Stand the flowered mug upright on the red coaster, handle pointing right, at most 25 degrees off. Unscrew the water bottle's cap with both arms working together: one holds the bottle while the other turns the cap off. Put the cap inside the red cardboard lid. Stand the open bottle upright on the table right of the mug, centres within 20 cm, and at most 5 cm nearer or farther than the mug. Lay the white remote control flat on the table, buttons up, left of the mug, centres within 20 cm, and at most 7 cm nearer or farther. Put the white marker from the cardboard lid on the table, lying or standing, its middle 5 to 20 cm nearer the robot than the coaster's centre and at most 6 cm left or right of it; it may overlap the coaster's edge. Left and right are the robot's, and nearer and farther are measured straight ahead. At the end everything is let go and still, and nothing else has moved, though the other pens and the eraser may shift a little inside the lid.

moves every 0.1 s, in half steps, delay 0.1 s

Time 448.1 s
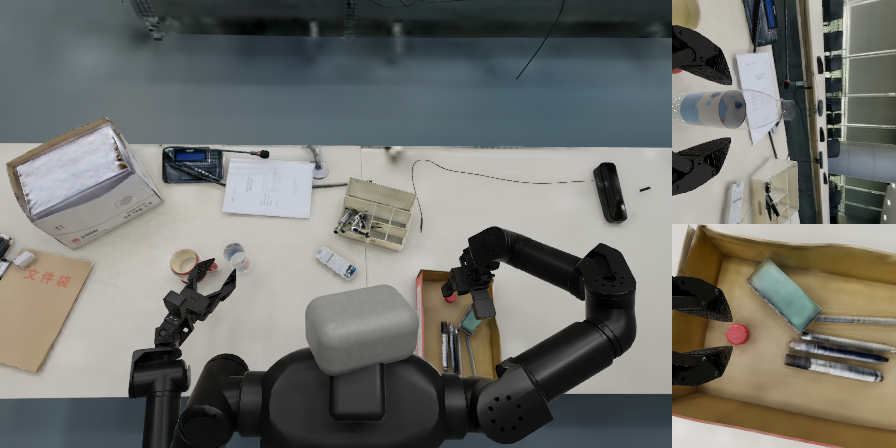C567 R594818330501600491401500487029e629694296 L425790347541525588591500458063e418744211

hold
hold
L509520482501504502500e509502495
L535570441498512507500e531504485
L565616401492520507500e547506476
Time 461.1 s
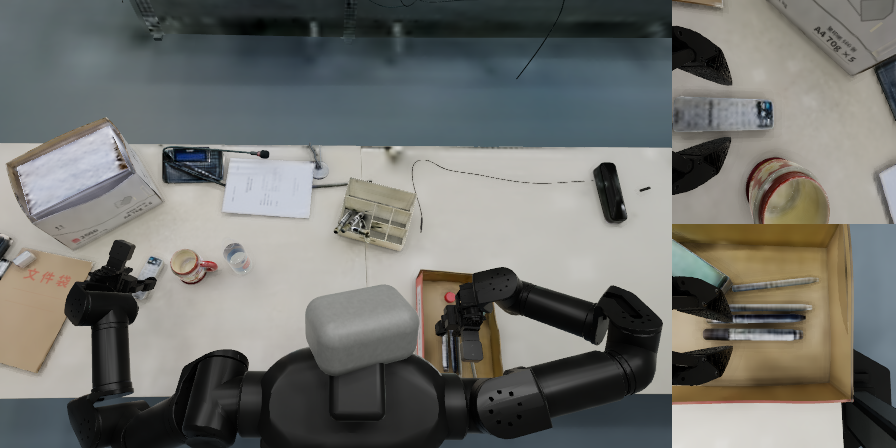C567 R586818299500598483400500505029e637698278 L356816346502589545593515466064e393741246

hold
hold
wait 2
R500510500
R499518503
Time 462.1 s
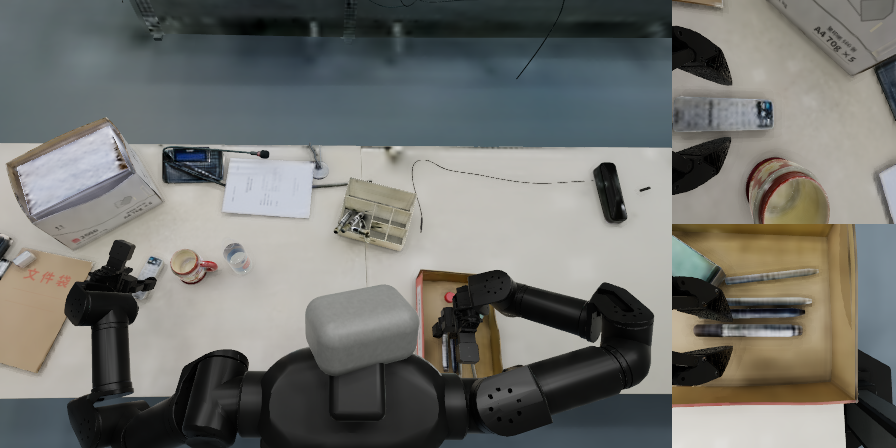C567 R585824299499598483400500505029e636700281 L356816346502589545593515466064e393741246

R502516499
R502516499
R502516499
R502510499500500500470
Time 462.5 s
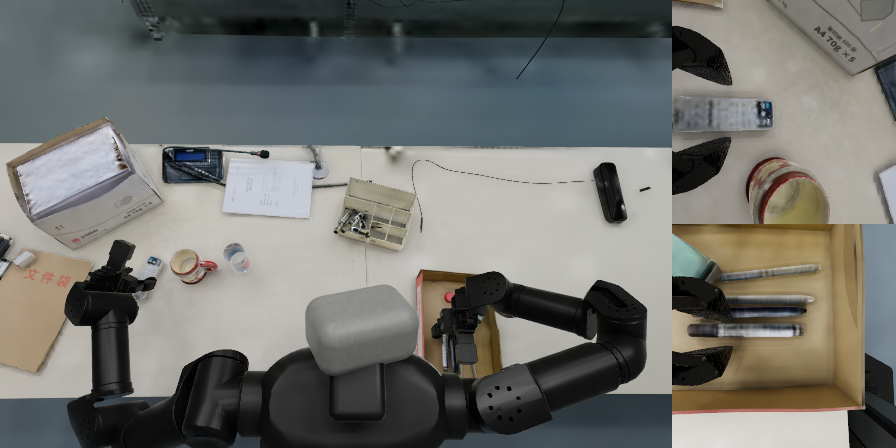C567 R585827299499598483400500505029e635701283 L356816346502589545593515466064e393741246

R502504499500500500470
R502502499500500500480
R502502499500500500484
R502502499500500500484
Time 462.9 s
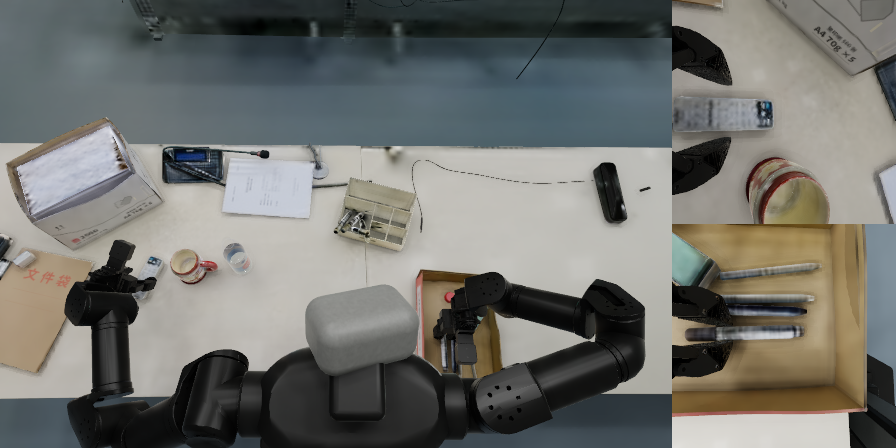C567 R585827299499598483400500505017e635701283 L356816346502589545593515466064e393741246

R502502499500500500484
R502490499
R502478499
R499468503
R498468505
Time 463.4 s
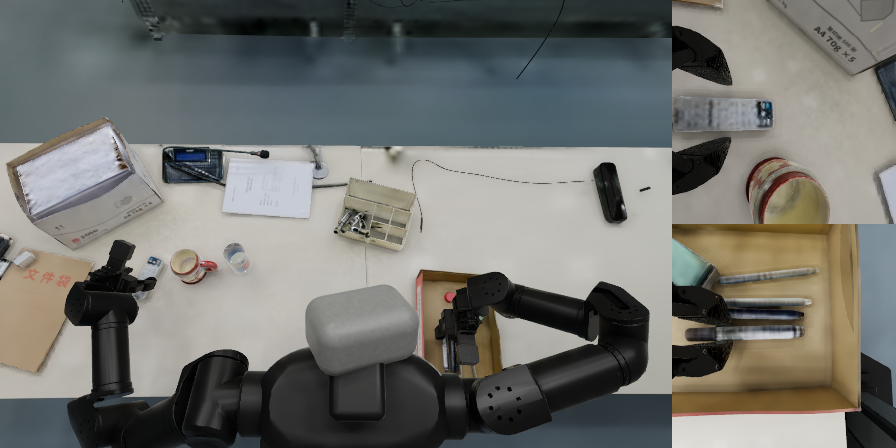C567 R586824298499598482400500506017e636700281 L356816346502589545593515466064e393741246

R498468505
R497468503
R495468504
R495476504
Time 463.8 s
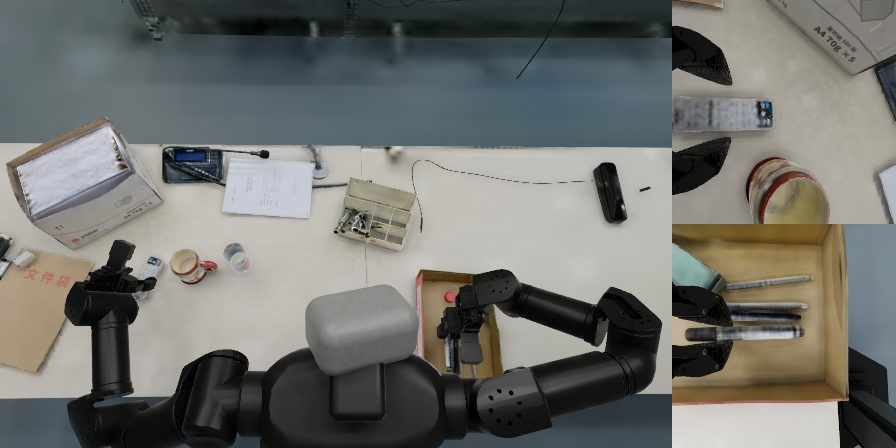C567 R586818299499598482400500506017e637699277 L356816346502589545593515466064e393741246

R497476503
R499472503
R498468505
R498468505
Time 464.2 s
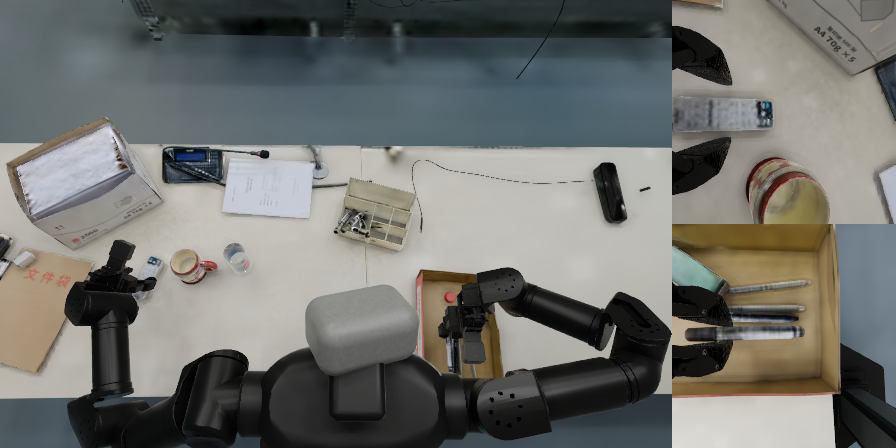C567 R586813299499598482400500506017e638698274 L356816346502589545593515466064e393741246

R497468503
R497468503
R498468505
R498476505
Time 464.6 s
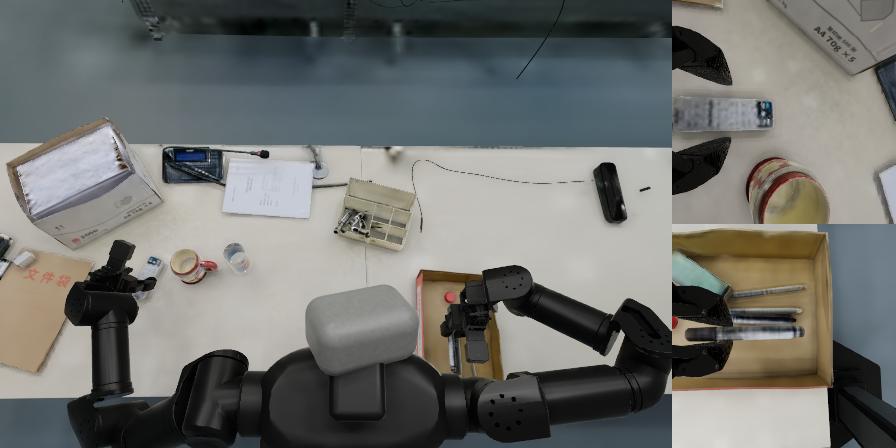C567 R586807299499598482400500506017e639697270 L356816346502589545593515466064e393741246

R498476505
R496472501
R497468503
R497468503
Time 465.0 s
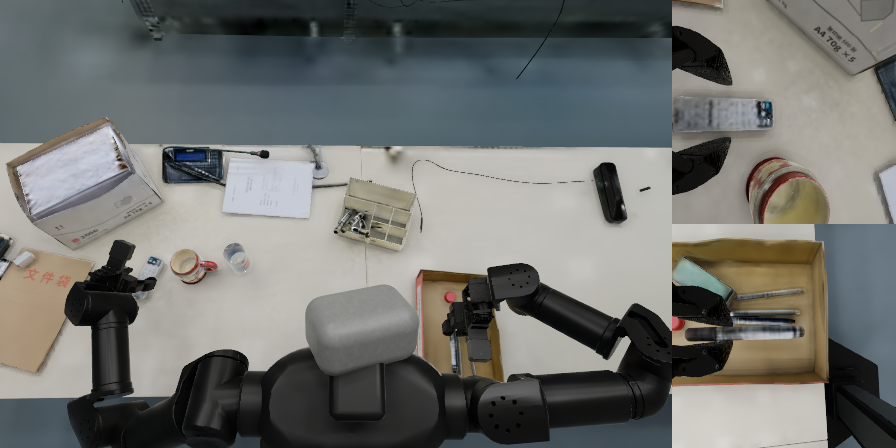C567 R586802298499598482400500506017e640697267 L356816346502589545593515466064e393741246

R498468505
R498468505
R497468503
R497478503
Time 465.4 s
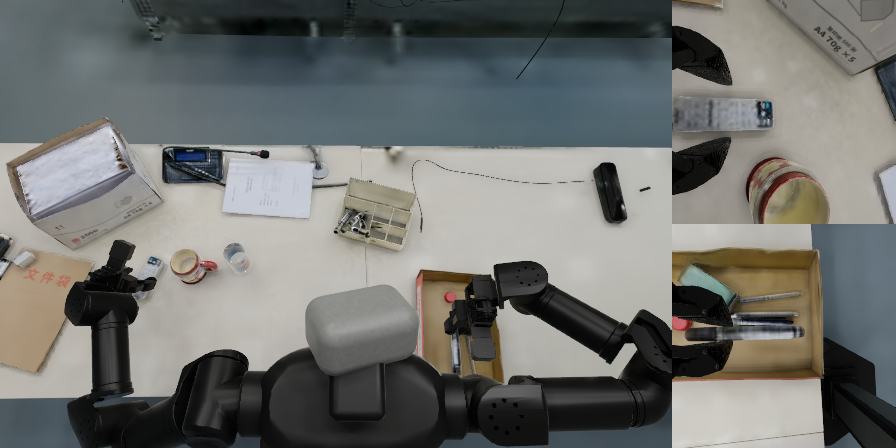C567 R586796299499598482400500506017e640696264 L356816346502589545593515466064e393741246

R499490503
R499496503
hold
hold
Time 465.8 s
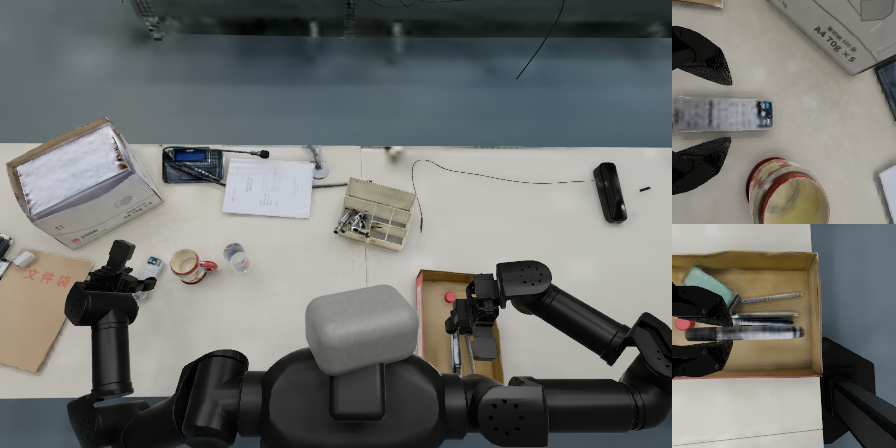C567 R585795299499598483400500506017e640696264 L356816346502589545593515466064e393741246

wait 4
R494502506503500501490e499500504
R475510526510500505490e497498516
R446522552518500511490e495500534
R410526576526498521490e492506549
R369520587534494531490e486516558
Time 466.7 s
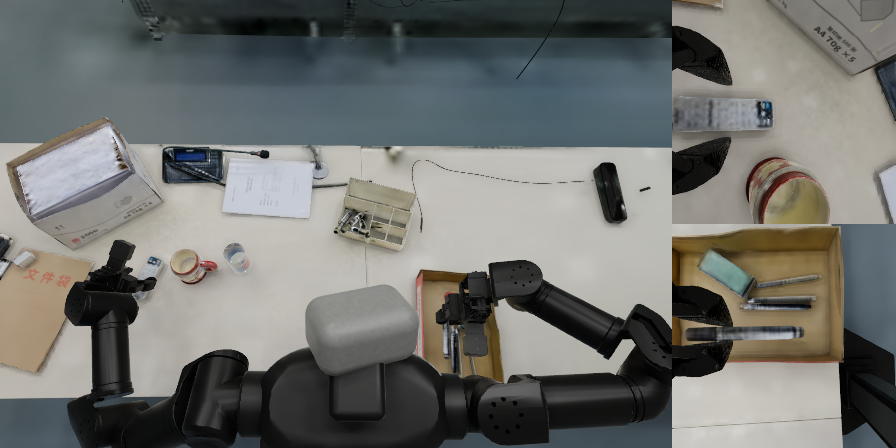C567 R574798311490599496401491505017e639697270 L356816346502589545593515466064e393741246

R328504591538490542490e481530562
R292478584540486554490e477544561
R277448570540486562490e473554551
R285418551537486565490e474558541
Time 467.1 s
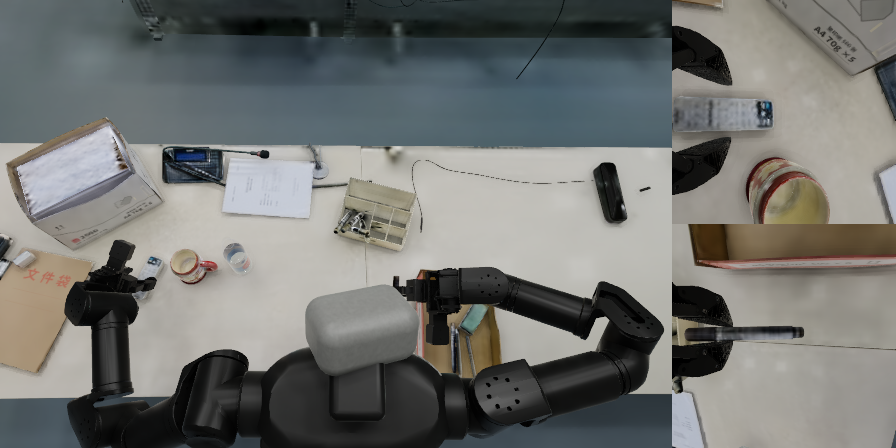C567 R533793331454585524411455489017e635704281 L356816346502589545593515466064e393741246

R316402530532488561490e476556527
R364408517523492549490e480548515
R421440504513496531490e487530506
R473478501505500513490e496512501
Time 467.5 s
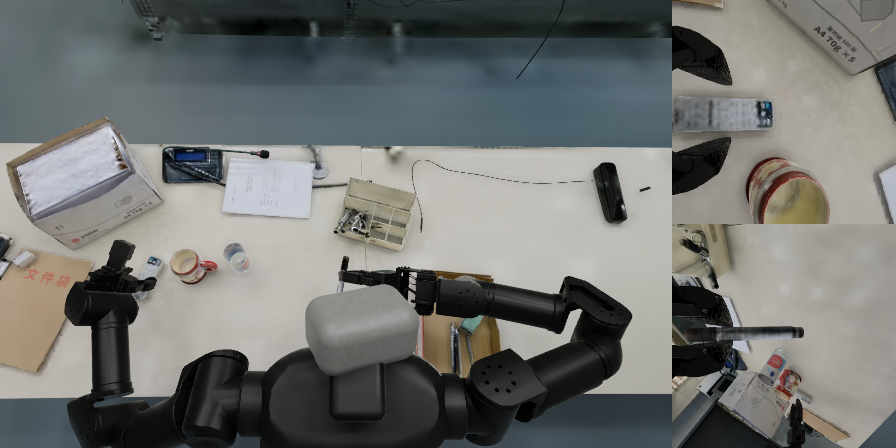C567 R504775337426558534433430474017e631713286 L356816346502589545593515466064e393741246

R497498497
hold
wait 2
L521502493502500493500e504504488
L569498472506496475500e516508461
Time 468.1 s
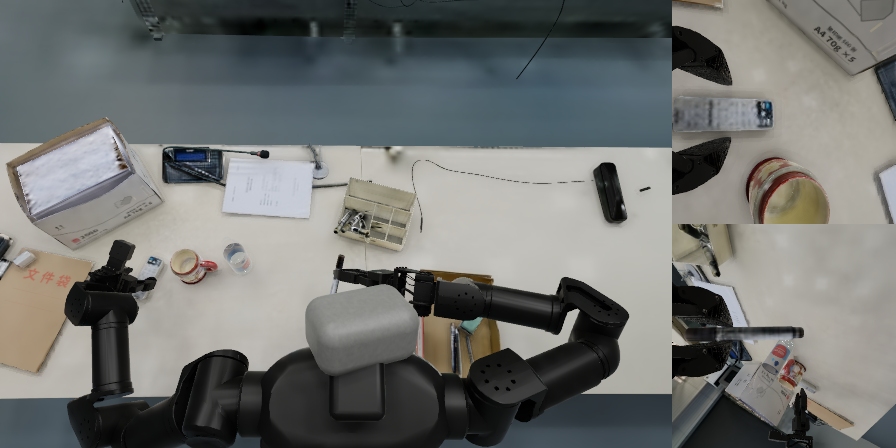C567 R503775336425557534434430474017e631714286 L358816346504589545593513466064e395741243

L612490445508492455500e528510429
L625472425508490451500e535506412
L604460426507490459500e536498414
L564466446504494475500e526496440
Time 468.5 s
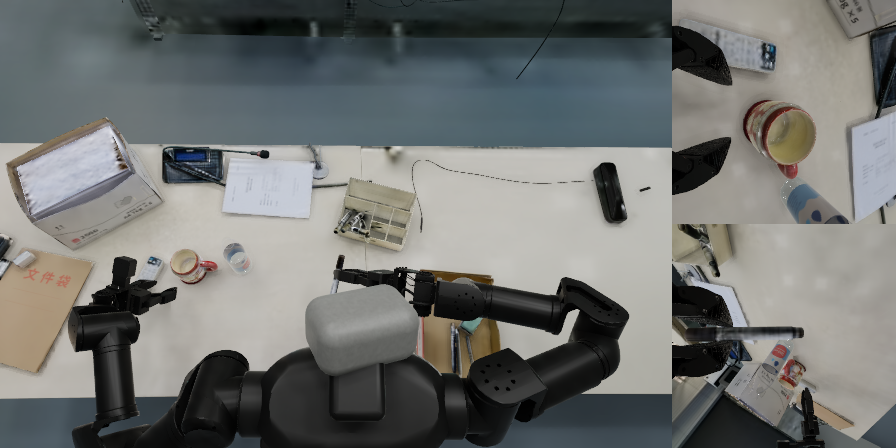C567 R503775336425557534434430474017e631714286 L382811333530581551594483471064e399742232

L521482476501498491500e511496475
L502494495
hold
hold
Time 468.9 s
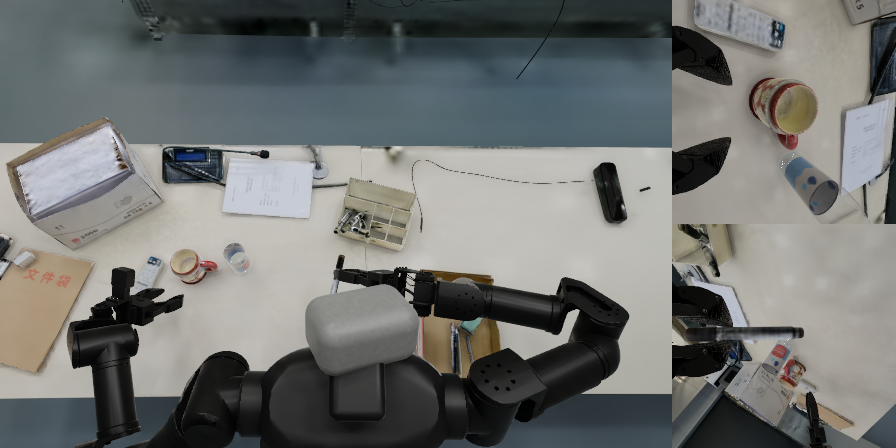C567 R503775336425557534434430474017e631714286 L385809330532579552594480472064e402743226

hold
L532504502502502493500e506504498
L621514507504510473500e521518495
L732514509506518451500e544534491
L819488506508524432500e563546487
L709484500506516456500e542530492
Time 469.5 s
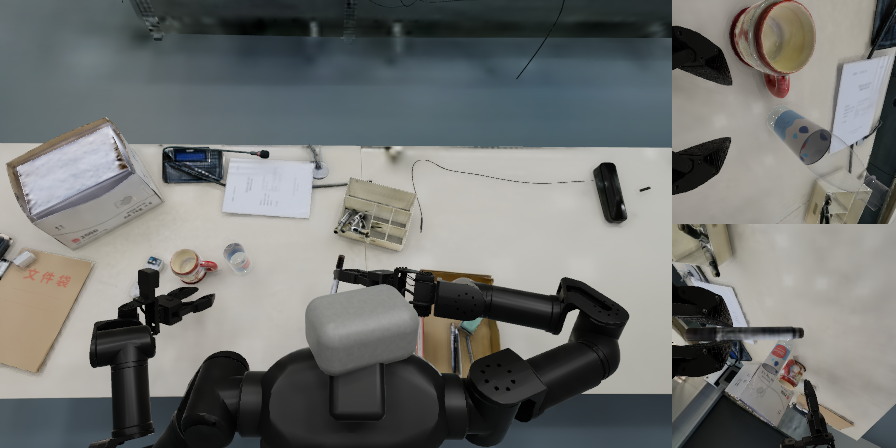C567 R503775336425557534434430474017e631714286 L427809331561562550579453462064e409747224

L719450492507518453500e548530492
L788394483510522431500e567538492
L712418482508518449500e551528495
L666408479507514458500e546522497
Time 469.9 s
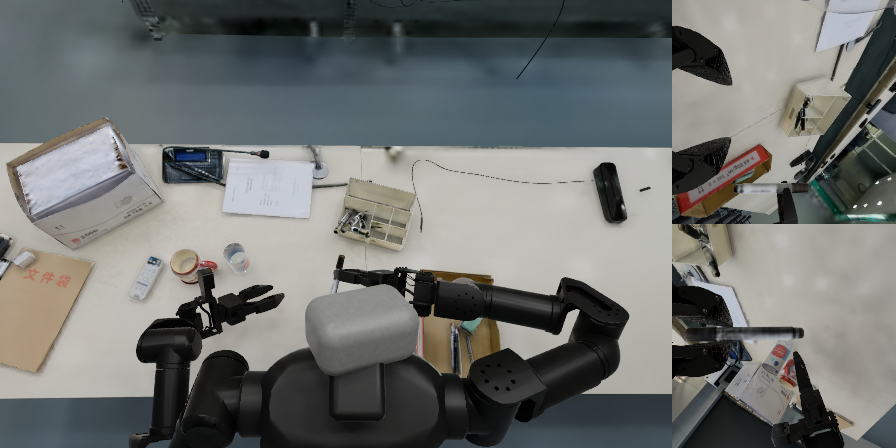C567 R503775336425557534434430474017e631714286 L471795328584532543552431450064e419753223

L671380475506514451500e550522498
L643392472507516459500e542518498
L554458490504506486500e517508500
L513492500
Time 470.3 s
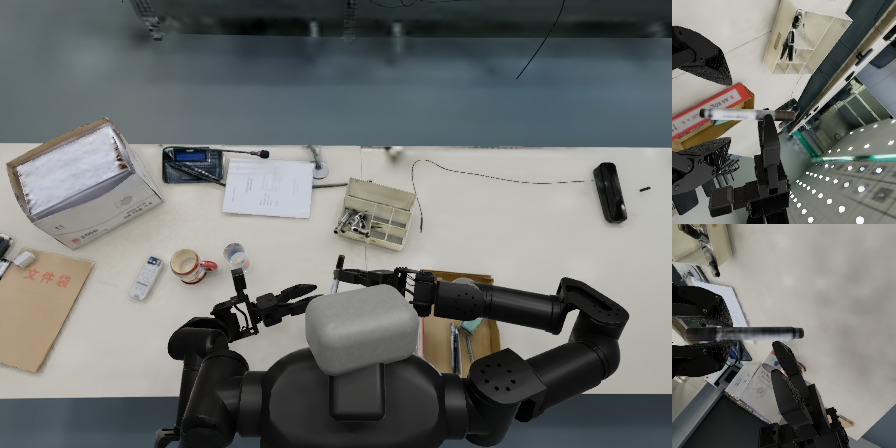C567 R503775336425557534434430474017e631714286 L495777325592509537530423444064e426756222

hold
hold
hold
L513504500500500500475
L523508500500500500475
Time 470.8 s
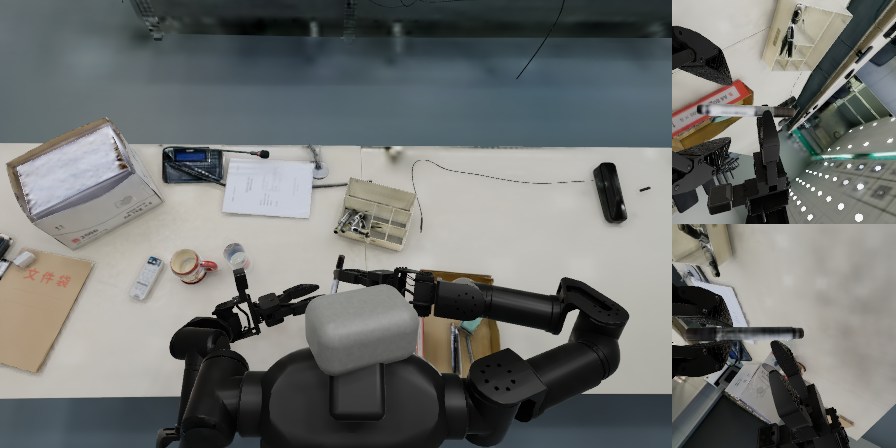C567 R503775336425557534434430474017e631714286 L496778325592510538531423444059e427756222

L530510500499500498481
L528510501499500498493e492498503
L525512500e487496505
L523514494
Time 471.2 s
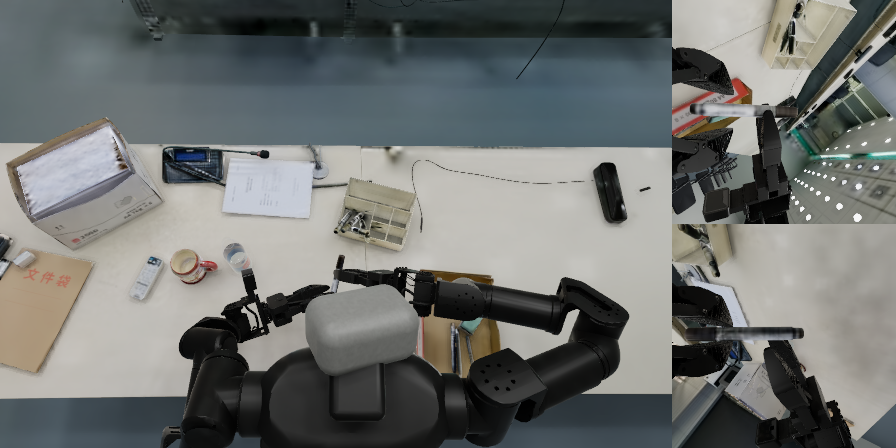C567 R503775336425557534434430474017e631714286 L502779325592509538530423444040e427757223

L518510496
L508504499500500500460
L503502501500500500460
L501502502500500500470e491498503
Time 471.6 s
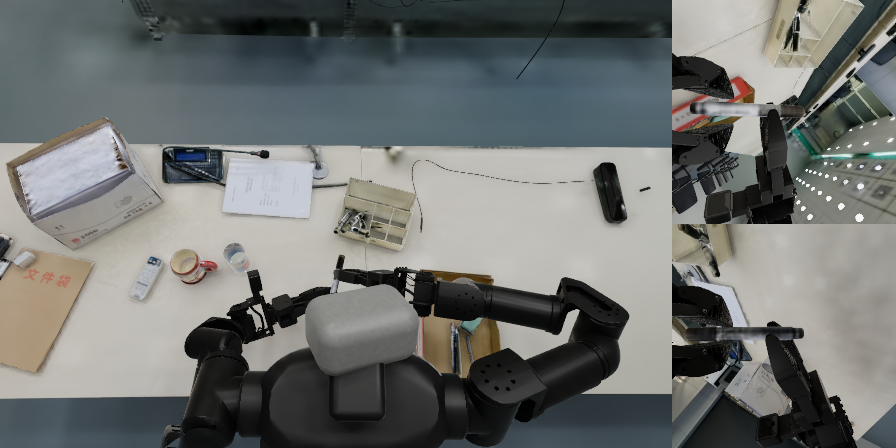C567 R503775336425557534434429474017e631714286 L504781325592509538530423445016e427757223

L502500499500500500484
L500500500500500500484
L500500500500500500484
R498500501500500500523
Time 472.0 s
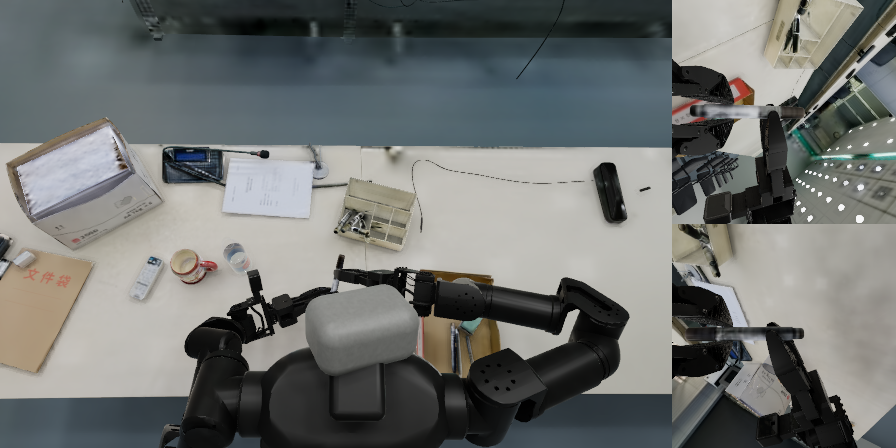C567 R504775336425557534434430474017e631714286 L504781325592509538530423445016e426756223

R498500501500500500524
R500502500500500500520
R500502500499500498508
hold
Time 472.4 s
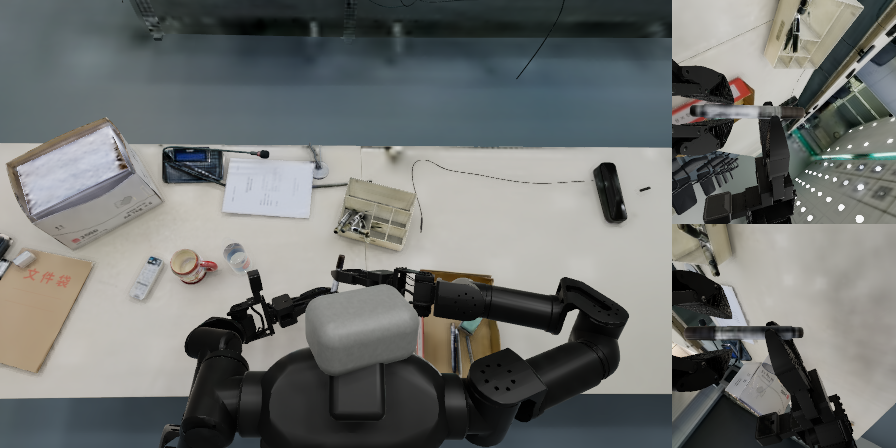C567 R503775336426558534434430474039e631714286 L504780325592509538530422445017e426756223

hold
hold
hold
R508490497500500500540 L496494499
R515482495500500500540 L489488499
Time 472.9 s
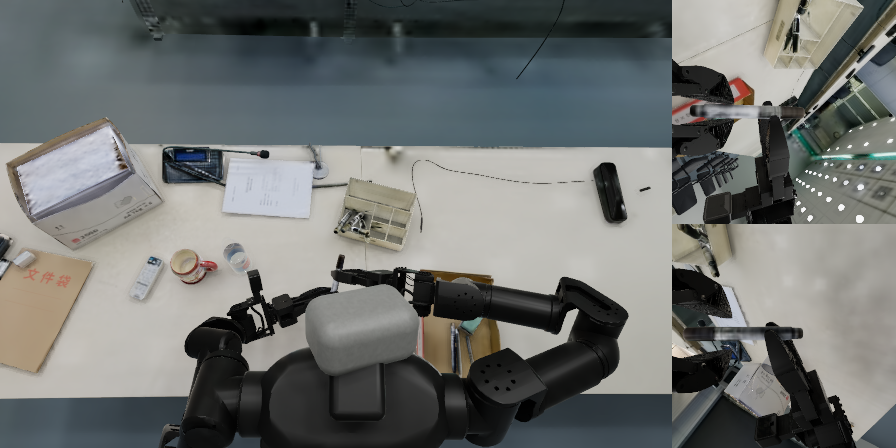C567 R504774336426558534434430474048e631713286 L504780325592509538530422445017e426756223

R517476494500500500540 L483484500
R516474492500500500526 L481486500
R516474492503500501514 L484486501e477492501
R516474490503500501506 L484486501e478492503
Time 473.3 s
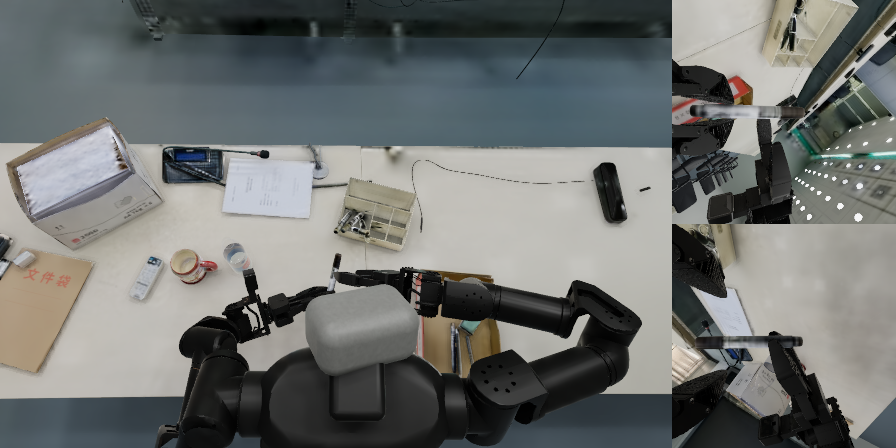C567 R507770335426557534434430474091e634709282 L501777325592509538530422445017e424755223

R516476490 L483488500
R509484495 L489492499
R502494499 L496498499
hold
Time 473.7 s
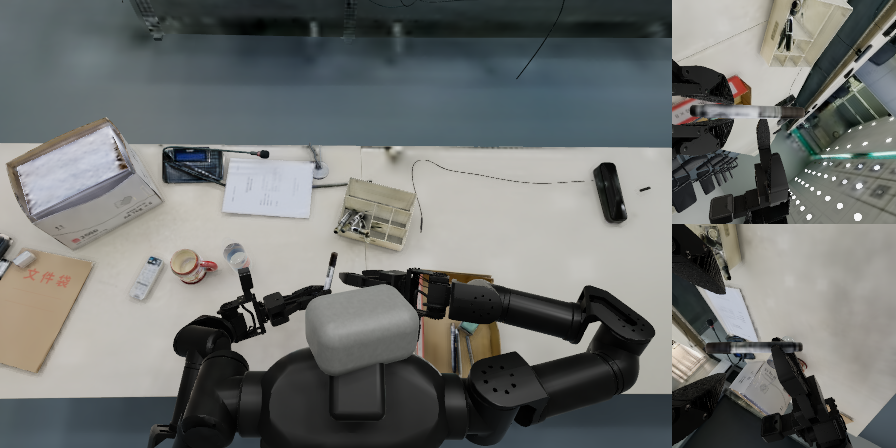C567 R510767334426557535434430474092e635707280 L499775325592509538530422445017e421754222

hold
L475526502499498509490e492494496
L410594503493488534490e472474480
L317668495487478566490e449448463
L225700474483474591490e433424453
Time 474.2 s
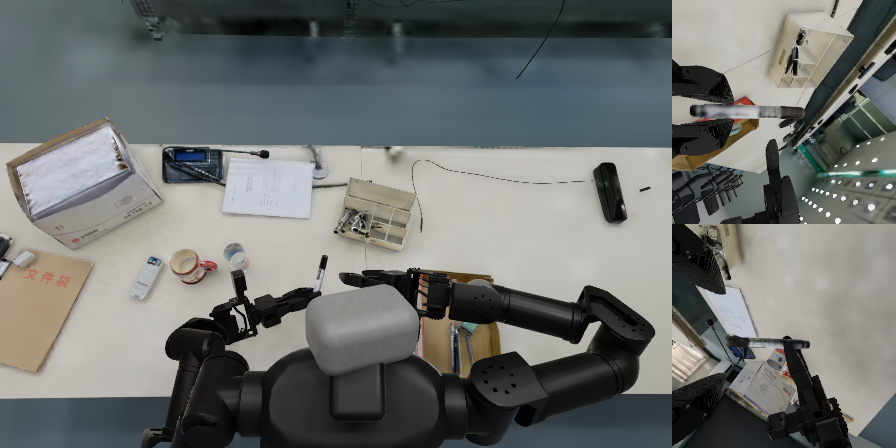C567 R510767334426557534434430474092e635707280 L481793325584532544552431451017e417749220

L314618477488484557490e456448471
L285592466489486561490e454440476
L197592450488488589490e440418474
L275556461490492563490e458440483
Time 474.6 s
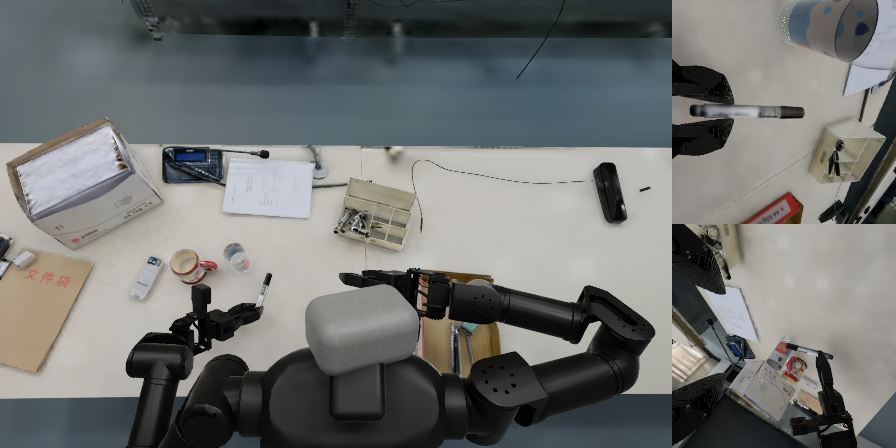C567 R509767334426557534434430474092e635707280 L428819317547575547588468464017e406737214

L311512468492498551490e465446491
L290502469493500560490e462440494
L321492477496498550490e469450496
L433492489498500520490e489478498
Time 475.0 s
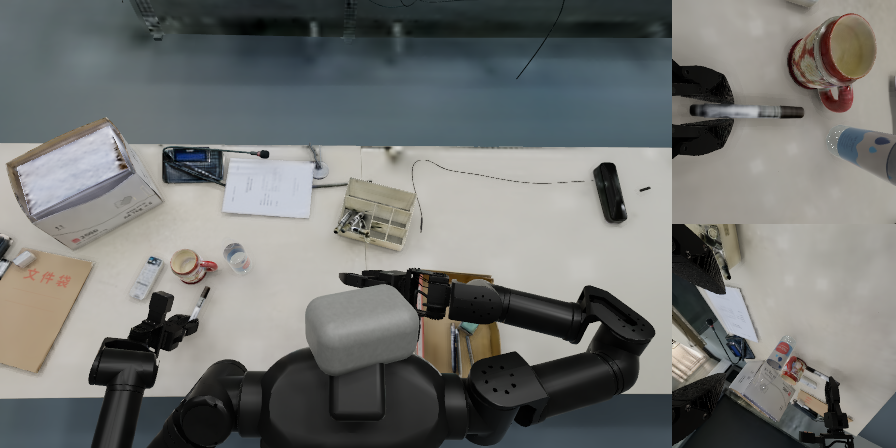C567 R509767333426557534434430474092e635707280 L391820312517588544594500465017e399726212

L486498496
hold
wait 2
L497508499
L498516501
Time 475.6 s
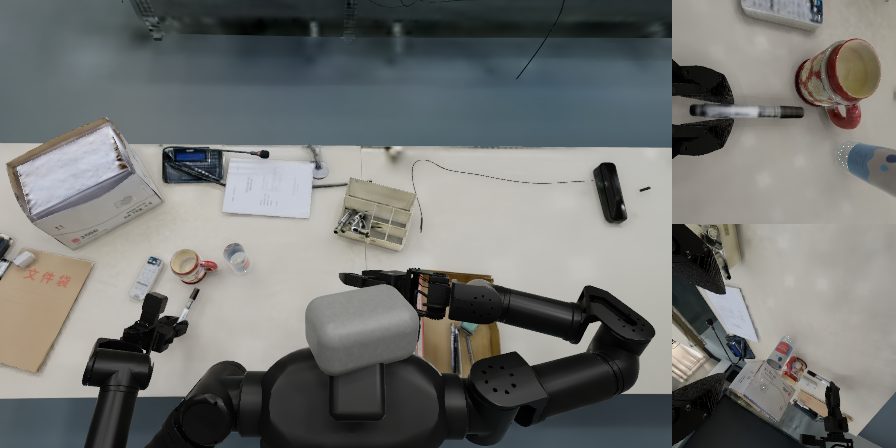C567 R509767333426557534434430474092e635707280 L390820312515589544594501465017e398725212

L500526500
L500528500
L501528497
L500522500
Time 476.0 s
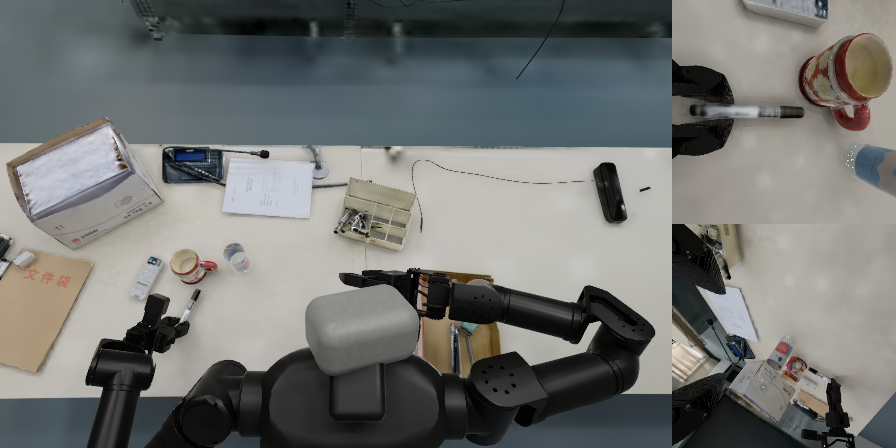C567 R509767333426557534434430474092e635707280 L390825311515589544594501465017e398726213

L500516500
L500508500500500500520
L500504500500500500520
L498502501500500500517
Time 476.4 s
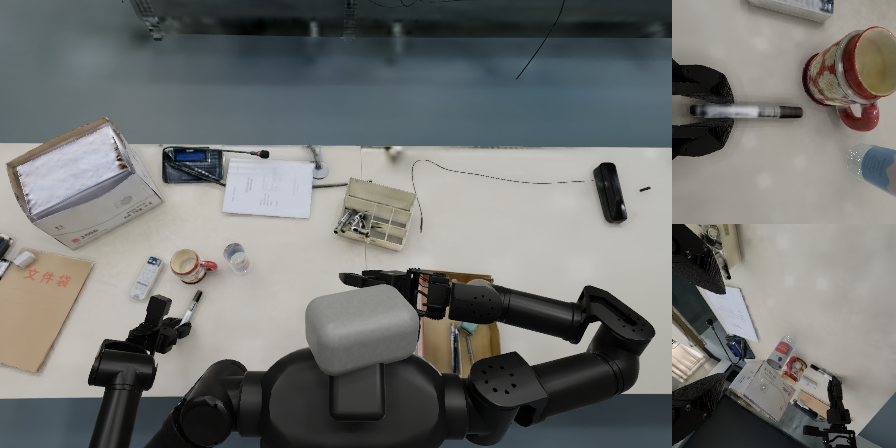C567 R509767333426557534434430474092e635707280 L390827311515589543594501465029e398727214

L498502501500500500507
hold
hold
hold
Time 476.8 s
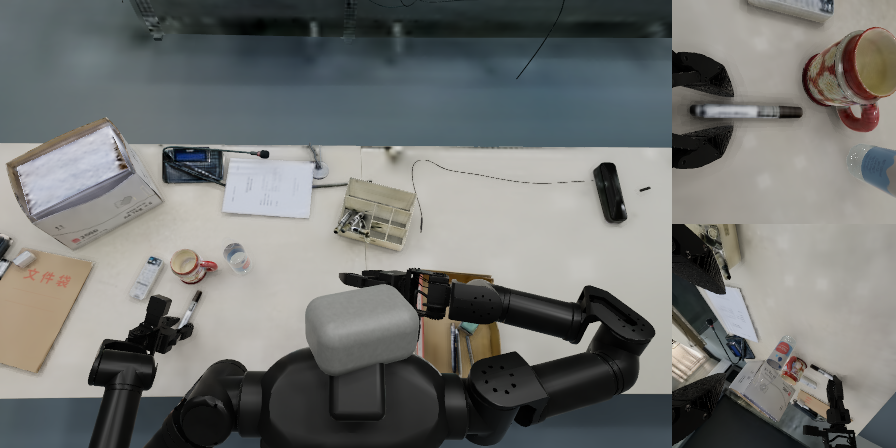C567 R509767333426557534434430474092e635707280 L390827311515589543594501465035e398727213

hold
L500488500
L500476500
L500468500
L500468500
L502470499
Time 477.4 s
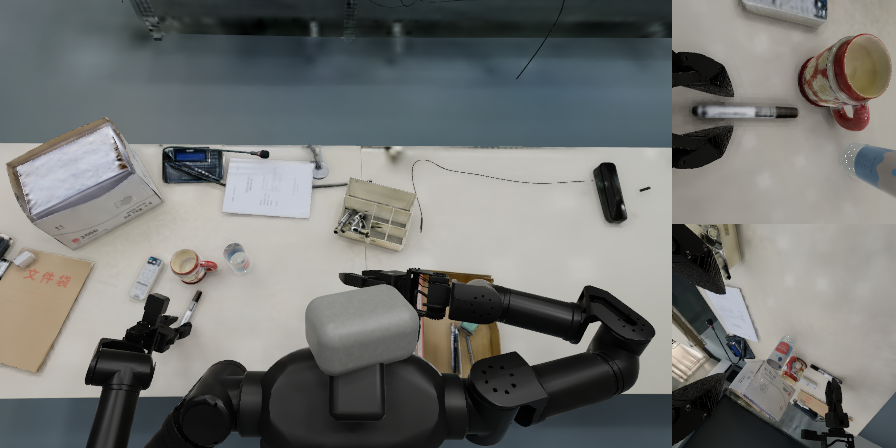C567 R509767333426557534434430474092e635707280 L389822312515589543594501465035e398725213

L502470499
L501482497
L499494498
hold
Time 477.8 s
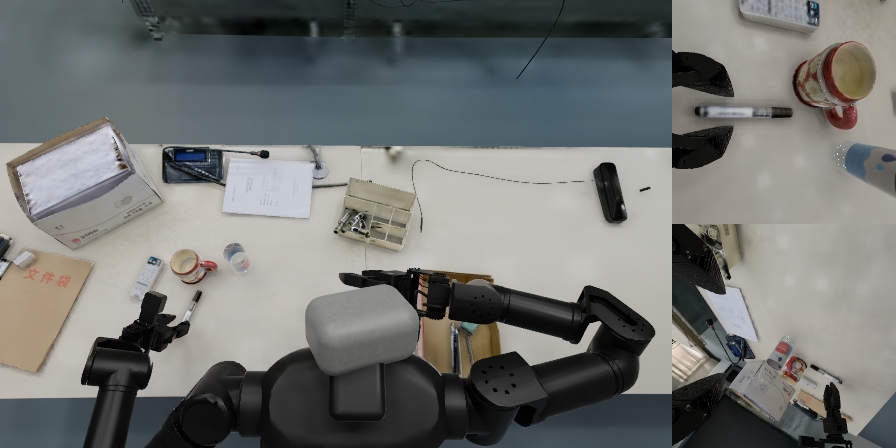C567 R509767333426557534434430474092e635707280 L389818312515589544594501465035e398724211

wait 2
L498482501504498494500e509498489
L487438506518496485500e526492466
L465386503534496482500e547482439
L440354480538496489500e562472428
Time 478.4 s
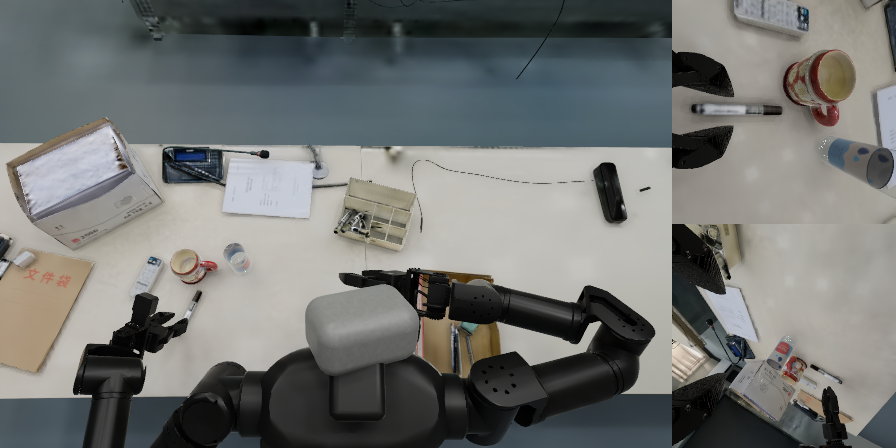C567 R509767333426557534434430474092e635707280 L389806313524580555593496465035e403722206

L433358460533496497500e562470434
L449400463522498501500e544476457
L474458479508498504500e519490483
L492492494
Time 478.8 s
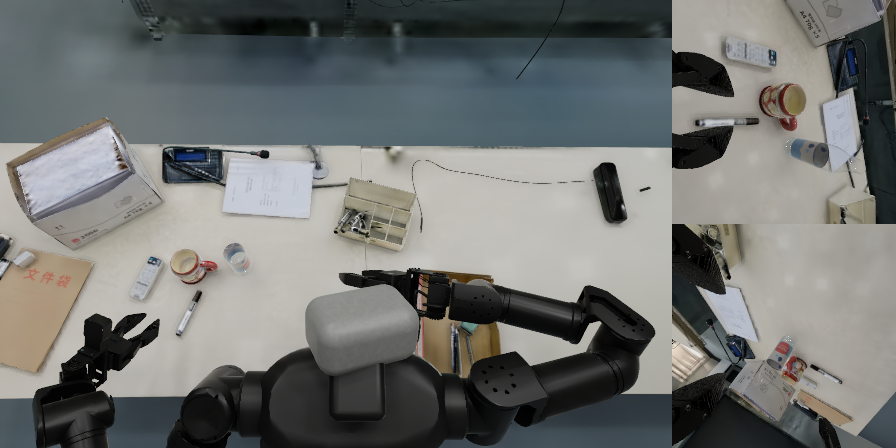C567 R509767333426557534434430474092e635707280 L380786307524570567594501465035e411718196

hold
hold
hold
hold
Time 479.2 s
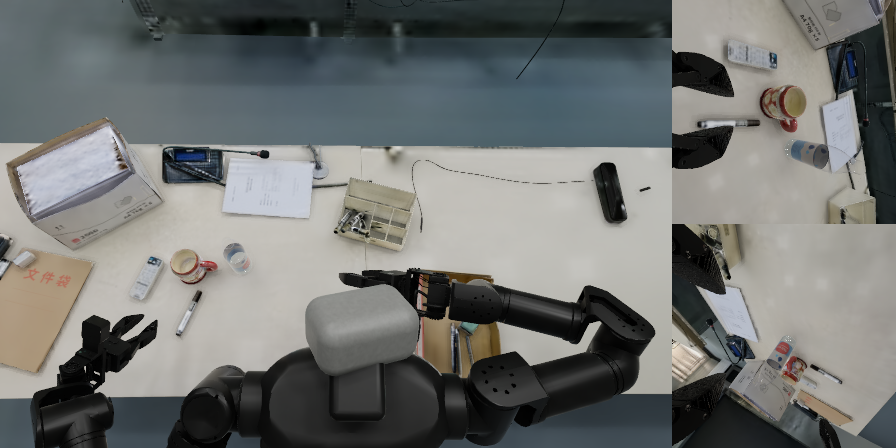C567 R509767333426557534434430474092e635707280 L380786307524570567594501465035e412718196

hold
hold
hold
hold
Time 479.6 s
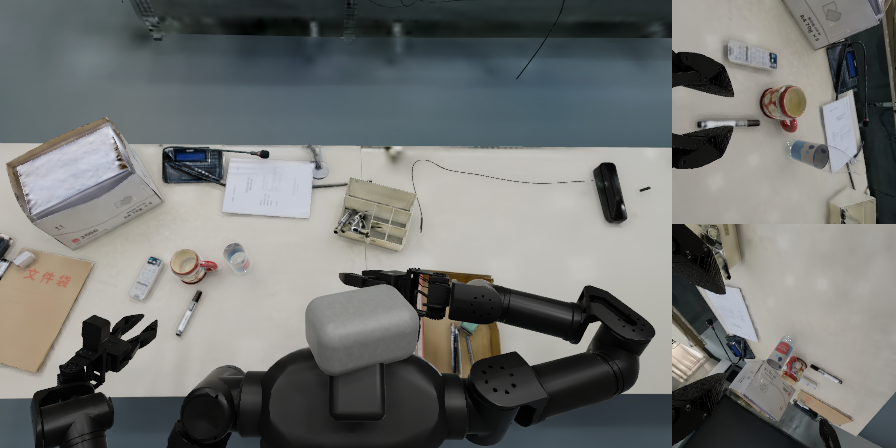C567 R509767333426557534434430474092e635707280 L380786307524570567594501466035e412718196

hold
hold
hold
hold
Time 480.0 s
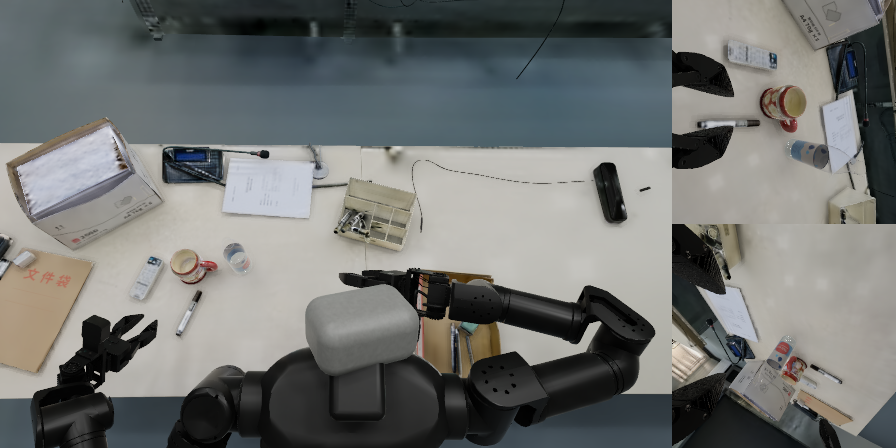C567 R509767333426557534434430474092e635707280 L380786307524570567594501466035e412718196

hold
hold
hold
hold
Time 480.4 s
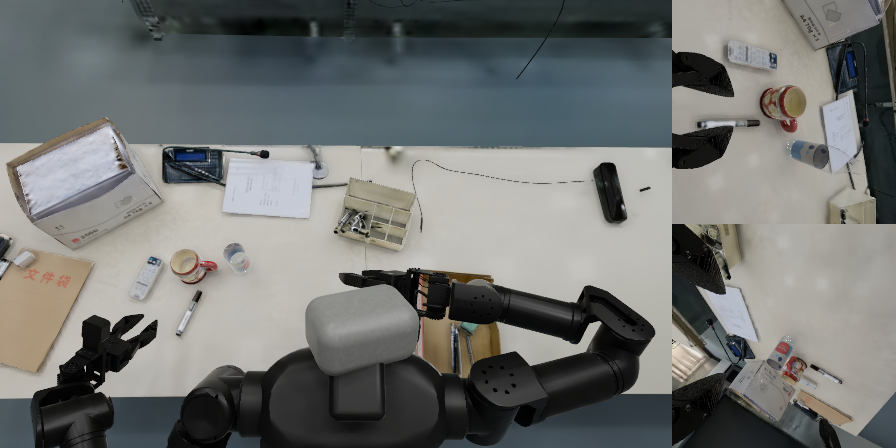C567 R509767333426557534434430474092e635707280 L380786307524570567594501466035e412718196

done
